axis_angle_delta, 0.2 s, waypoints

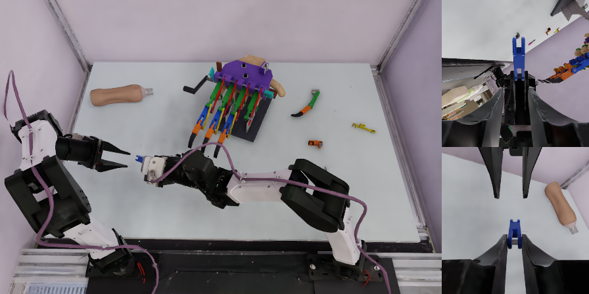R 245 236 157, 32 94 -13, 83 -21 51, 16. L 251 309 171, 24 -68 -69, 82 -23 52, 28. Camera -174 18 958, 51 2 -86, 2 -100 -1

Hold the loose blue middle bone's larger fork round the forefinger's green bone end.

right position: -0.3 0.3 0.4; rotation: 1.00 0.04 -0.05 1.0; gripper: 0.0
left position: 0.1 0.1 0.0; rotation: -0.46 0.70 0.55 0.7; gripper: 2.8
